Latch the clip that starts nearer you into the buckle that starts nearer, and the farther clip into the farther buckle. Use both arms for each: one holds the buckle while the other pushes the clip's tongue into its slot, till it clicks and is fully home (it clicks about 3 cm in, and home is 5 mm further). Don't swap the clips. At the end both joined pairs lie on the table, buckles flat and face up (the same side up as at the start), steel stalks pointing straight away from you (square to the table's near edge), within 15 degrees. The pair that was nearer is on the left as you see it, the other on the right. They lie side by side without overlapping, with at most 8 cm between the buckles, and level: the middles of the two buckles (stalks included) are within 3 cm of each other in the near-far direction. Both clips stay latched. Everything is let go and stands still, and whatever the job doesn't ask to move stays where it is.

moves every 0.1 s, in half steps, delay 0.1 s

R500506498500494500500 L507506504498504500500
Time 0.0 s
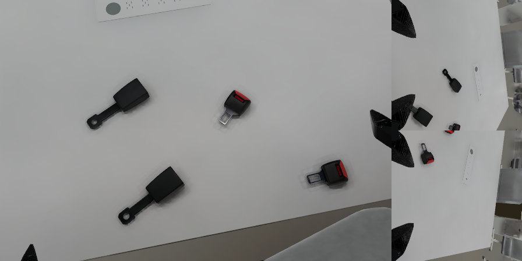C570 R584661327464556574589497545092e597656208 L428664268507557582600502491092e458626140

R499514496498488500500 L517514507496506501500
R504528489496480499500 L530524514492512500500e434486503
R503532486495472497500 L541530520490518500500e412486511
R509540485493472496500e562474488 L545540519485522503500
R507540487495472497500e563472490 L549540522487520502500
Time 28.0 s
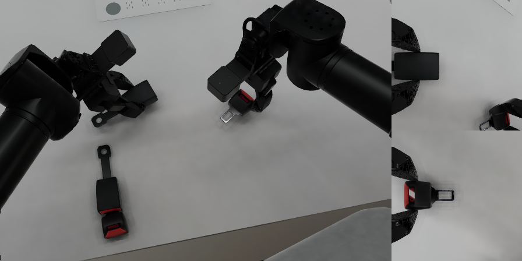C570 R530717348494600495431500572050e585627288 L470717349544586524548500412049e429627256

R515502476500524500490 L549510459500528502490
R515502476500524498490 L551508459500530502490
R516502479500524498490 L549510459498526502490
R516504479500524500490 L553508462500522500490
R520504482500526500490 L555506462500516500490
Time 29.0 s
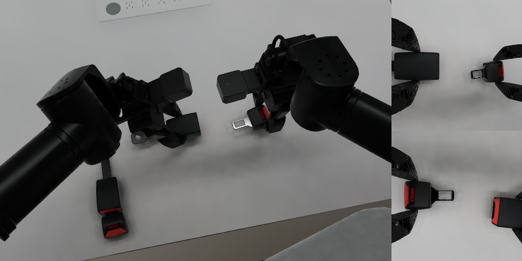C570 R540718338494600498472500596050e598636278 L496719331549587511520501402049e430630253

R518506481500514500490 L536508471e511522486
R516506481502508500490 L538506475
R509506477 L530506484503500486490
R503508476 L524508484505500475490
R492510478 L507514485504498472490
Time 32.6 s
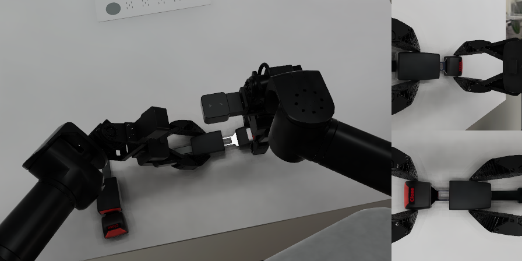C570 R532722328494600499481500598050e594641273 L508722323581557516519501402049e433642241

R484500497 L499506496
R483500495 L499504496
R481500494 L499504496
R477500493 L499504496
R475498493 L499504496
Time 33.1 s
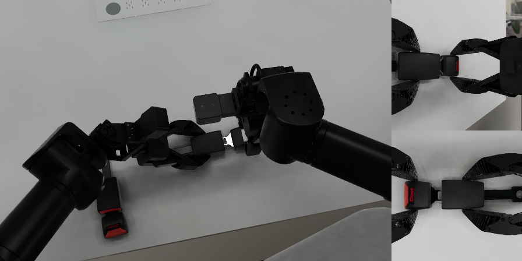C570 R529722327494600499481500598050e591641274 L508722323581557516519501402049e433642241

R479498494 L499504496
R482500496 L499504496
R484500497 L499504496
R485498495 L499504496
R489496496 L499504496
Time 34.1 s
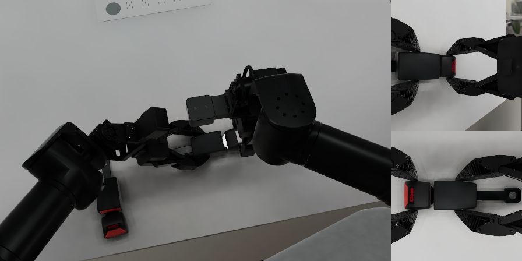C570 R527722327494600499481500598050e589642274 L508722323581557517519501402049e432642241

R510500502 L499504496
R510500502 L499504496
R510500502 L499504496
R514500503 L498504498
R512498502 L498504500
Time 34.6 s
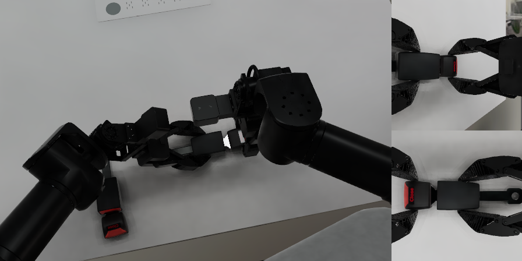C570 R528722327494600499480500598050e591642274 L509722322581557516519501402049e433642241

R509498504 L496504499
R507500505 L494504501
R507500505 L494504501
R507500505 L494504501
R507500504 L494504501
R507500504 L494504501
R505500505 L494504501
R505500505 L494504501
R495500503 L494504501
R485500501 L494504501
R480498498 L494504501
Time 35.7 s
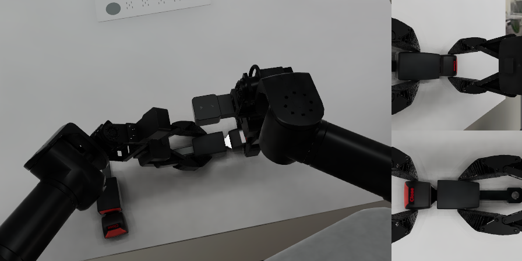C570 R528722327494600499481500598050e591642274 L509722322581557516519501402049e433642241

R476498497 L494504501
R484498499500498500527 L494504501
R486496497500498500527 L494504499
R490492498500498502524 L496504499
R499494496500498500510 L496504499
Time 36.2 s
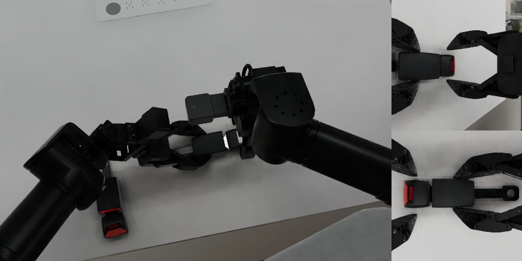C570 R526722327494600499481500598070e589641274 L509722322581557516519501402049e433642241

R503484496500498502500 L496502499
R502476498499498506500 L496502499
R518464504498500512508 L494504499495498517490
R530458504497500516508 L494504499493498535490
R547458507496500520516 L496502499494502540490
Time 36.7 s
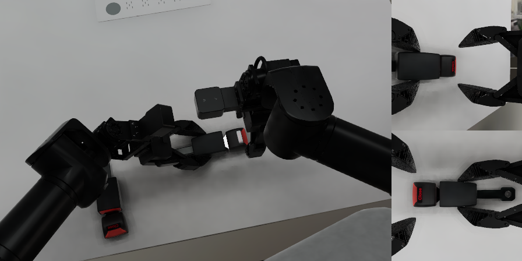C570 R529716328489599498481500598079e595640274 L509723322576563515520500402049e432641242

R552458506496498522512 L496500499495502538490
R542472506497500516508 L498500500497502526490
R538472505497500516500 L498500498495502525490
R542466504496500522500 L498502498493500533490
R543470511497502516500 L500500500494500540490
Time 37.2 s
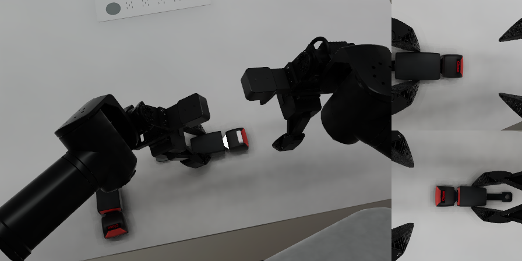C570 R541707329473596494480500598092e610637269 L508723322555583511519500402049e432636248

R525480505498502510500 L500500498492502539490
R505492495499500506500 L502500498492502539490
L502500498492502539490
R493500495 L504484499498502510490
R495500497 L506468499504502480490
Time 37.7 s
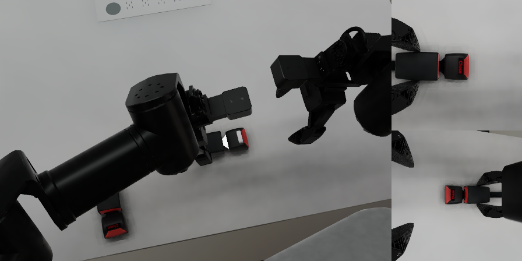C570 R546703331467594494481500598092e617635267 L508723322525597505519500402049e444631260

R495500497 L495470503506506481490
R495500497 L499476506504512491490e475498491
R496500497 L501480496501526496490
L495484493503536496490
L483486495504540499490
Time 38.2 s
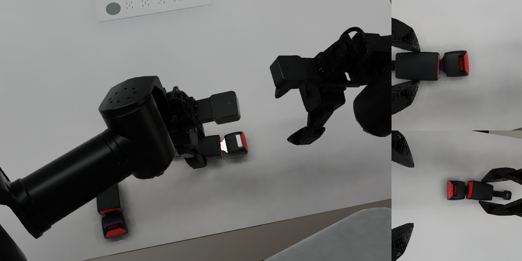C570 R546703330467594494481500598092e617635266 L506719319534594501505499400049e436630257

L479488492502538500490
L479488492502538498490
L479488492502540498490
L477490491500538500490
L481490492500538498490
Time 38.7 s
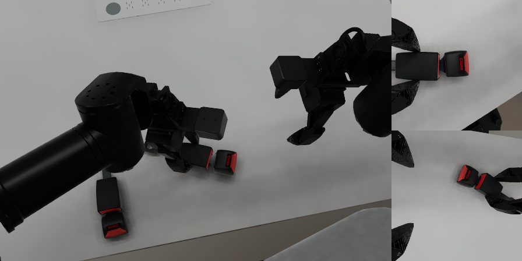C570 R546703330467594494481500598092e617635266 L499719315532594489470499405049e431625258

L481490492502538498490
L480490490502538498490
L482490490502540498490
L481490492502540498490e509498508
L483490493500538498490e513498509
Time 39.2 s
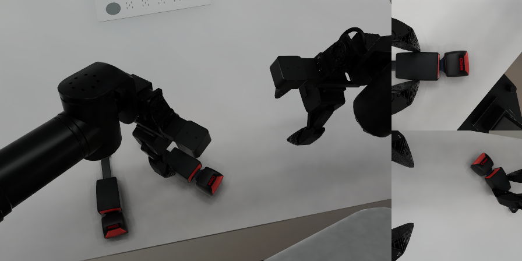C570 R546703330467594494481500598092e617635266 L493719310526594479438499421049e431622260

L489490492501536496490
L487490493502538498490
L484490491500540498490
L484490491500540498490
L483490493502538498490
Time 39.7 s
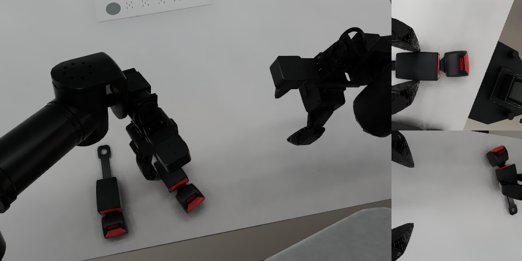C570 R546703330467594494481500598092e617635266 L487719306517594470415499448049e435621263

L485492491502538498490
L485494491500538498490
L487496491501532496490
L487496491501526496490
L491498492500514498490
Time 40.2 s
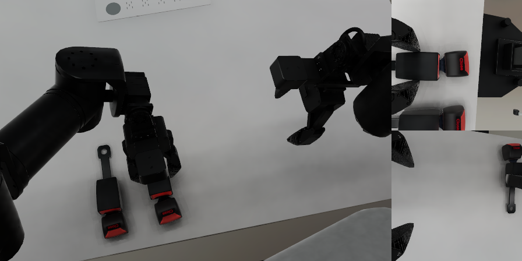C570 R546703330467594494481500598092e617635266 L480720301507594466403499477049e440620266

L496502497
L504510499
L507516497
L512510492
L513504488
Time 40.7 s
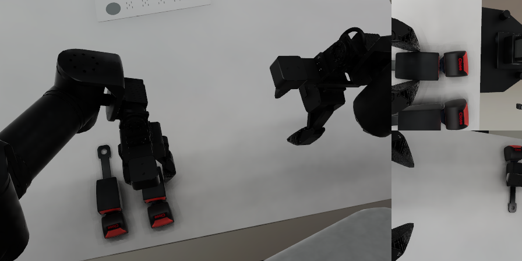C570 R546703330467594494481500598092e617635266 L478723300506594466402499480049e441621266

L513502484
L514502480e484514487
L512502482498502498518e492514488
L512502490499502496518
L500500500500500500516
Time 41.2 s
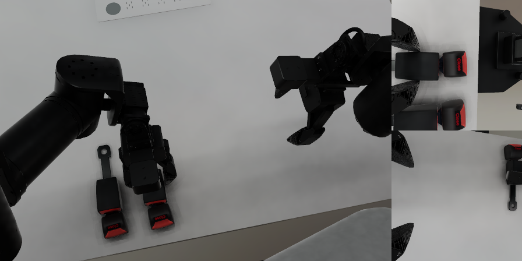C570 R546703330467594494481500598092e617635266 L478723298506594467402499480059e439622265

L500500500500500500507
L504498503
L506496501
L508494502
L508494502
L508494502
L508494502
L507496504
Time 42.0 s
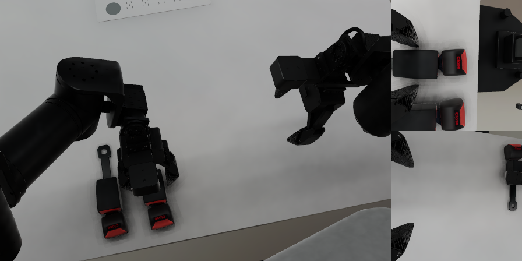C570 R546703330467594494481500598092e617635266 L478724298505594467402498480065e439622264

L505496503
L504498503
hold
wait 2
L500494500
L500488500
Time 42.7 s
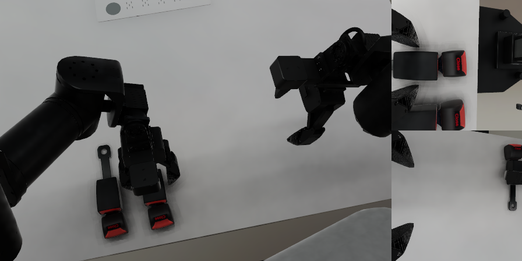C570 R546703330467594494481500598092e617635266 L478723298506594467402499480065e438621264

L498472502
L498460502
L498446502
L498436500
L482426498500500500527
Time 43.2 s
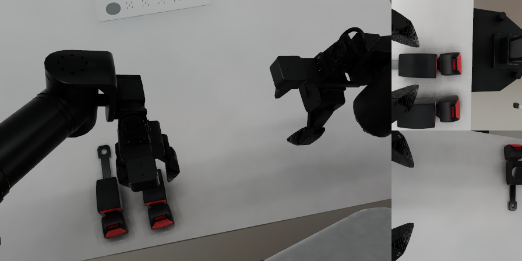C570 R546703330467594494481500598092e617635266 L478712298506594466402499480065e431617263

L468422496500500500527
L458434496502500500521
L456448493502500500508
L473474495
L490492500
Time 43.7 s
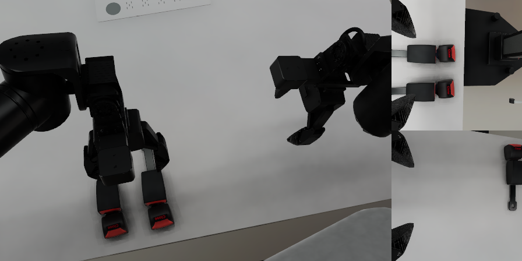C570 R546703330467594494481500598092e617635266 L470697297506594467402499480092e421611260

hold
hold
hold
hold
hold
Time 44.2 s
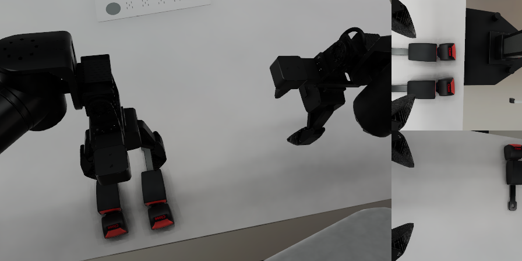C570 R546703330467594494481500598092e617635266 L470697297506594467402499480092e421610259

hold
hold
hold
hold
hold
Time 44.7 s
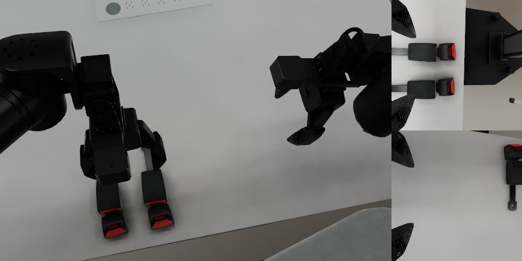C570 R546703330467594494481500598092e617635266 L470697297506594467402499480092e421610259

hold
hold
hold
hold
hold
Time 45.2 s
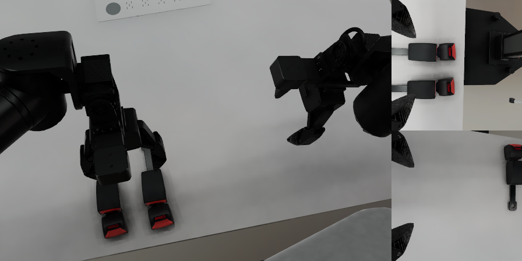C570 R546703330467594494481500598092e617635266 L470697297506594467402499480092e421610259

done
